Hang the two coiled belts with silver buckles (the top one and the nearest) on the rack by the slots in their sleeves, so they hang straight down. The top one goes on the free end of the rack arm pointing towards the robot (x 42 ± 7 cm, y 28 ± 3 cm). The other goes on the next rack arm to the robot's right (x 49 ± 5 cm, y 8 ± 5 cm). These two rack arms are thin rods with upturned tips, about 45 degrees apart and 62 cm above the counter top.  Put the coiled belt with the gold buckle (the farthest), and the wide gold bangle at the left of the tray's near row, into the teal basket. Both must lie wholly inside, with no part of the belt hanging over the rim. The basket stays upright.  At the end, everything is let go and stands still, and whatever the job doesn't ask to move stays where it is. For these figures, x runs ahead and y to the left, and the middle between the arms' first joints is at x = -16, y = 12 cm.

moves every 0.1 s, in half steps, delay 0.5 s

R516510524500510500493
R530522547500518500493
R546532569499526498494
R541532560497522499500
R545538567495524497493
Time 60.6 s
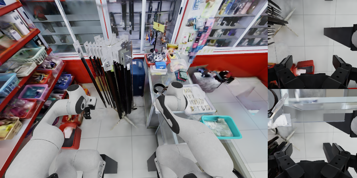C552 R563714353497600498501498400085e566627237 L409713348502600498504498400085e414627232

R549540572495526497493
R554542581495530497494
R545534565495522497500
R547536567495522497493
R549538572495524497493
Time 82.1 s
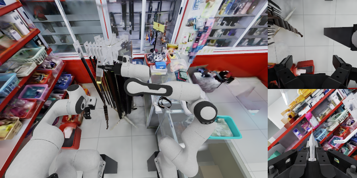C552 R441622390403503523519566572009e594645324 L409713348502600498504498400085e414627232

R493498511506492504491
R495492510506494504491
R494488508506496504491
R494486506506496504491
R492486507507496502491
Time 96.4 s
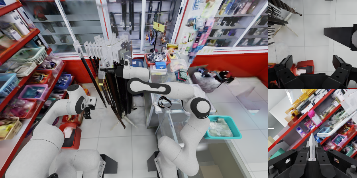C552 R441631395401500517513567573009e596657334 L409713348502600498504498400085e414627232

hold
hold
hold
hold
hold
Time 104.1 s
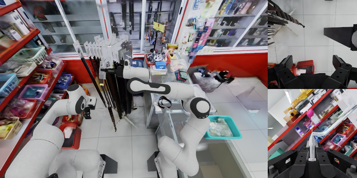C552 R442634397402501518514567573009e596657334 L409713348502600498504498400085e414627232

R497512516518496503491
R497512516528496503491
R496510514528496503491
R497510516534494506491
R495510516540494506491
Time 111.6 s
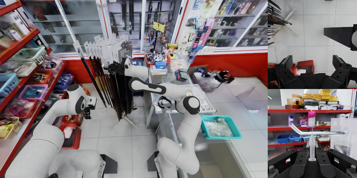C552 R443640411401498517517501599009e593675345 L409713348502600498504498400085e414627232

hold
hold
hold
hold
hold
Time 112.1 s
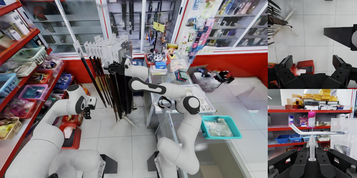C552 R443640411401498517517501599009e593675345 L409713348502600498504498400085e414627232

hold
hold
hold
hold
hold
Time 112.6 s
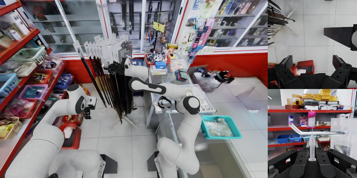C552 R443640411401498517517501599009e593675345 L409713348502600498504498400085e414627232

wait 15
R500500500500500500525
R500500500500500500525
R500500500500500500525
R499502503500500500514
R499506503
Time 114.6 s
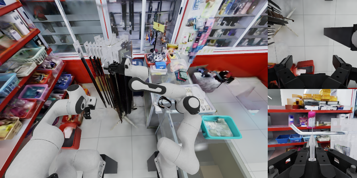C552 R443640411401498517517501599009e593675345 L409713348502600498503498400085e414627232

R499508504
R499508504
R499508504
R499506503
R499504503
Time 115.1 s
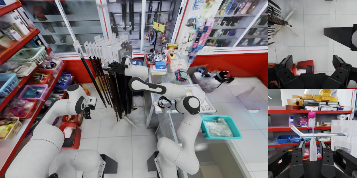C552 R443639411401497517517500599034e593675345 L409713348502600498503498400085e414627232

hold
hold
R530500494
R558500489
R559500489
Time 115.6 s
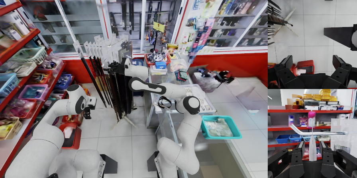C552 R443640411401498517517500599034e593675345 L409713348502600498503498400085e414627232

R570502464498502494500
R572506443497506491500
R553506443495504491500
R544512429492512482500
R536516418492520475500
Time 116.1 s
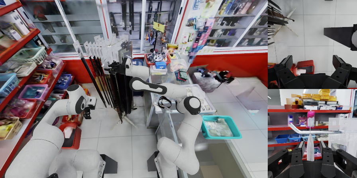C552 R447640413402498519519500598034e596674343 L409713348502600498503498400085e414627232

R528516419491524472500
R536528425488530464500
R548540436484536459500
R559548462480542458500
R566552482476548459500
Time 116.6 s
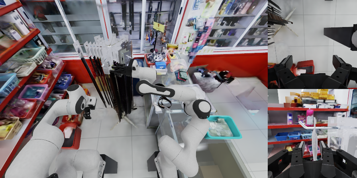C552 R458640404402502522522501598034e607667332 L409713348502600498503498400085e414627232

R570558506472548461500
R573558522471548463500
R573554531470546466500
R576546532471546470500
R575542530472544471500
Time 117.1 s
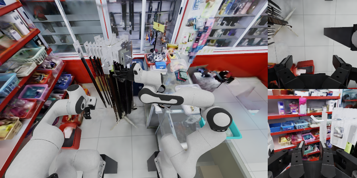C552 R467642392410522538539502592034e611645308 L409713348502600498503498400085e414627232

R573538531474544471500
R573534531474544471500
R572530533475544470500
R572530533475546470500
R572530533477546470500
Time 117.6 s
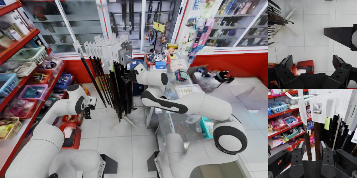C552 R481650396428545553561506579034e605632286 L409713348502600498503498400085e414627232

R574532532478546471500
R576534532479548473500
R579536529479550482500
R581538528479552488500
R560524522487540492500
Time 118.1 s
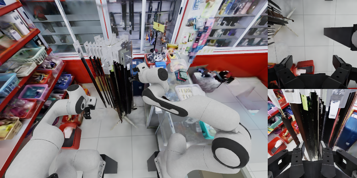C552 R497659400454568557581506558034e598626274 L409713348502600498503498400085e414627232

R561526518487540494500
R565532512485542494500
R552522510489534493500
R558528508487538494500
R561534507485542494500
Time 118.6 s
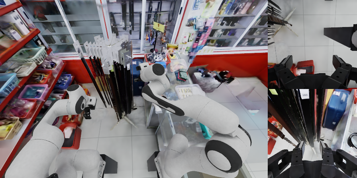C552 R511669403475581553594506534034e591624271 L409713348502600498503498400085e414627232

R551526506490536495500
R557532506488538496500
R563538505485540494500
R550530505488534496500
R554536505486536496495
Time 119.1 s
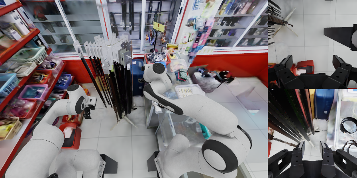C552 R522676403486587548599509513034e589623270 L409713348502600498503498400085e414627232

R560542503482542497495
R547532503487534498500
R552536504485538499500
R558540504481542500500
R547532503485534499500
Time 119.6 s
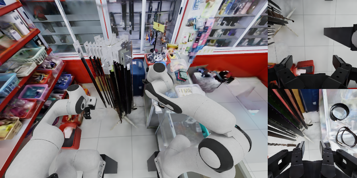C552 R532683403495591542599508494033e586622270 L409713348502600498503498400085e414627232

R553536508483538499500
R558540508482542497500
R545530508485536499500
R549536509484538497500
R553542508482544497500
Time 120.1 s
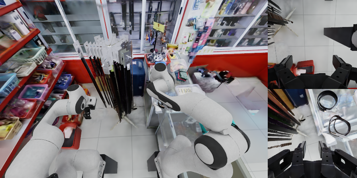C552 R543692402503595530595506470029e583621271 L409713348502600498503498400085e414627232

R554546505487552500500
R553546508492556501500
R549544507496558501500
R542544505499558503500
R539546504499558504500
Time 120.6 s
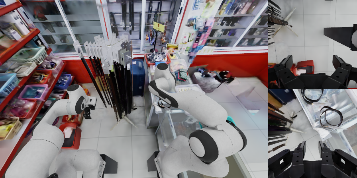C552 R553701401507598518587503450029e579621275 L409713348502600498503498400085e414627232

R539548504502558506500
R539552504502558506500
R539552502503558503500
R537554503501558504500
R535554503501558504500
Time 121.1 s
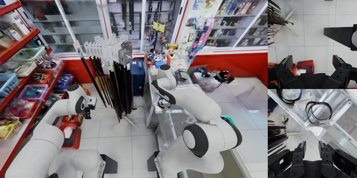C552 R562710400510599510565501424029e576620279 L409713348502600498503498400085e414627232

R535554503501558504500
R537554505503558503500
R537556505503558503500
R539556502501558504500
R539556502501556504500
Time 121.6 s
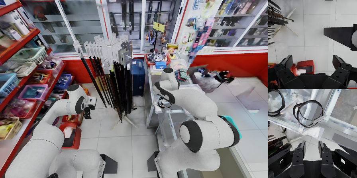C552 R570720399509599506534503406029e573620282 L409713348502600498503498400085e414627232

R539554504501556504500
R537554505501556502500
R537554505501558502500
R537556505501558502500
R537556505501558502500
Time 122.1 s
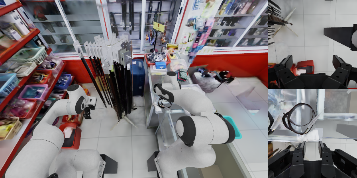C552 R577730398506600503500503400029e571621286 L409713348502600498503498400085e414627232

R535554505501554502500
R531548504501548502500
R527540506502540499500
R517526507501528497500
R513520506501524497500
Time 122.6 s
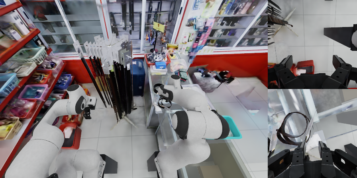C552 R584740396503600500465501406029e568622292 L409713348502600498503498400085e414627232

R509516508502522499500
R509516508502520499500
R511518507502520499500
R511520507502520499500
R511520507502520499500
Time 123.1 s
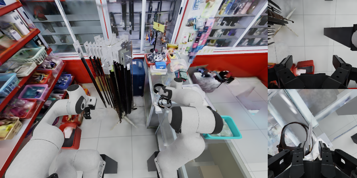C552 R590747396501600499444500417029e566623297 L409713348502600498503498400085e414627232

R509516508501516497500
R506512506501512497500
R503506508501508497500
R499504509
R499502509
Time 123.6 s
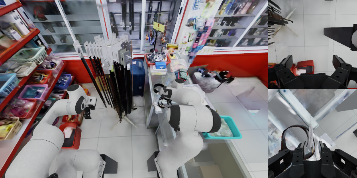C552 R591750396499600500436499423029e565624299 L409713348502600498503498400085e414627232

R499502509
R498502507
R497502505
R497502503
R495500504
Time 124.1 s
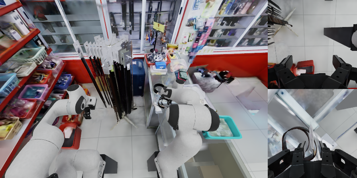C552 R592751396499600500433499426029e565624301 L409713348502600498503498400085e414627232

R497500503
hold
hold
hold
hold
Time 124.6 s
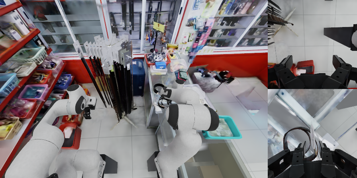C552 R592752396500600500431500427029e565624301 L409713348502600498503498400085e414627232

hold
hold
hold
hold
hold
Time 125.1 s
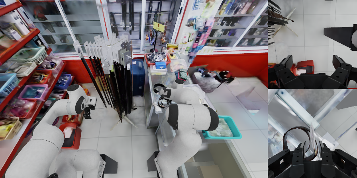C552 R592752396500600500432500427029e565624301 L409713348502600498503498400085e414627232

hold
hold
hold
hold
hold
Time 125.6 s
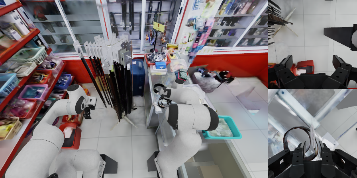C552 R592752397500600500432501427029e565625301 L409713348502600498503498400085e414627232

hold
hold
hold
hold
hold
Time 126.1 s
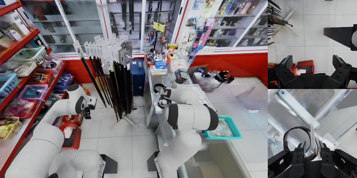C552 R592752397500600500432501427029e565625301 L409713348502600498503498400085e414627232

hold
hold
hold
hold
hold
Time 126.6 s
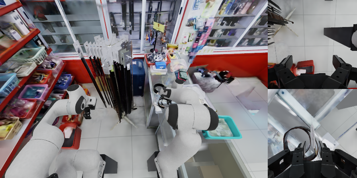C552 R592752397500600500432501427029e565625301 L409713348502600498503498400085e414627232

hold
hold
hold
hold
hold
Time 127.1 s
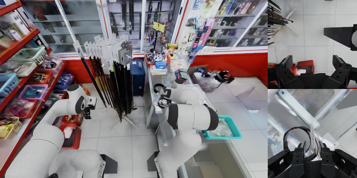C552 R592752397500600500432501427029e565625301 L409713348502600498503498400085e414627232

hold
hold
hold
hold
hold
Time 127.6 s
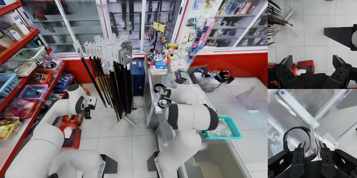C552 R592752396500600500432500427029e565625301 L409713348502600498503498400085e414627232

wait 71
R513522487500496500495
R528546476500492500495
R529550474500492500500
R539568470500494500500
R543580471502494499500
R538572481
R533582485502496499500
R525590492
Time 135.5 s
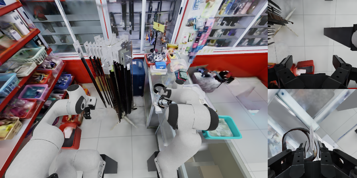C552 R594754394500600499435500424024e565625302 L409713348502600498503498400085e414627232

R516602499
R513610502
R512602504
R511588507
R510568511
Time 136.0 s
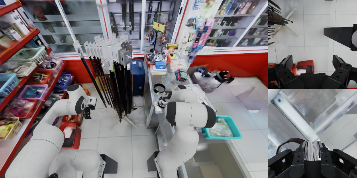C552 R600764388499600499438499422024e564627307 L409713348502600498503498400085e414627232

R511550513
R508540510
R507534508
R500528519
R489522529
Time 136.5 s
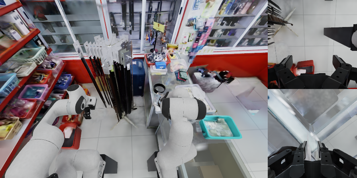C552 R600777387500600499438499421024e562632316 L409713348502600498503498400085e414627232

R482520535
R480522534
R483524531
R489524523501506497500
R490524520501506497500
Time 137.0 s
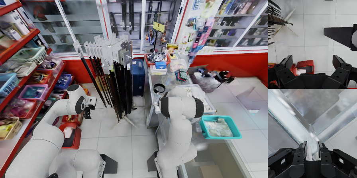C552 R600781388500600498439498421024e561634319 L409713348502600498503498400085e414627232

R487524519501506497500
R488522521502508499500
R487522523500508500500
R488522521500508500500
R493522517500508500500
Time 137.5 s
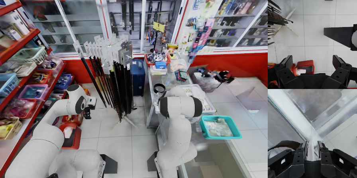C552 R596780392500600500440500420024e560635320 L409713348502600498503498400085e414627232

R496524512500506500500
R497524509500506500500
R496522508500506500500
R496522508500506500500
R499520509500506500500
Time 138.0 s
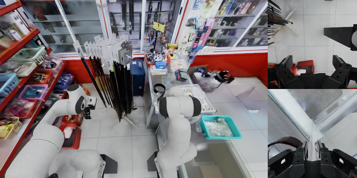C552 R594780394500600500440500420024e559635321 L409713348502600498503498400085e414627232

R501516508499504498476
R504510505501502497476
R503502503502502499479
R503498501502502499492
R502498499502500499491
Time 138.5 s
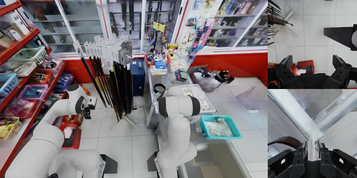C552 R594782394500600500439499421024e559636322 L409713348502600498503498400085e414627232

R502498499500500500491
hold
hold
hold
hold
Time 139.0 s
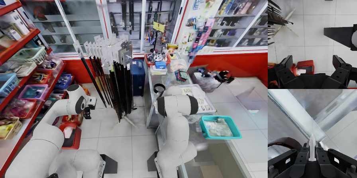C552 R594784395500600500438500422009e558638324 L409713348502600498503498400085e414627232

hold
hold
hold
hold
hold
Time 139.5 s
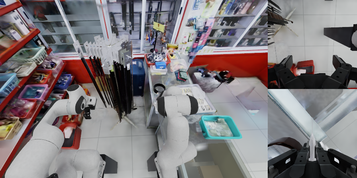C552 R594784395501600500438500422009e558638324 L409713348502600498503498400085e414627232

hold
hold
hold
hold
R497498499
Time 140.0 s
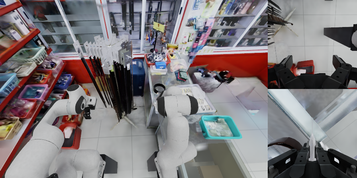C552 R594784395501600500438500422009e558638324 L409713348502600498503498400085e414627232

R496498499
R496498499
R496498499
R496498499
R496498499
